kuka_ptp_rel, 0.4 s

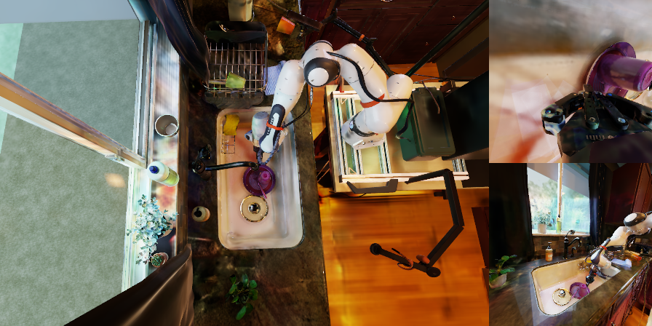R joints -31 62 32 -122 15 172 -30, 488 129 -200, -1 51 -86, 0 86 51, 3. Camera 569 446 1233, 0 -22 -98, -100 0 0

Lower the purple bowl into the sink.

PTP_REL {A1 0.02, A2 -0.08, A3 0.00, A4 -0.04, A5 0.17, A6 0.01, A7 -0.12}
GRIP(0.1)
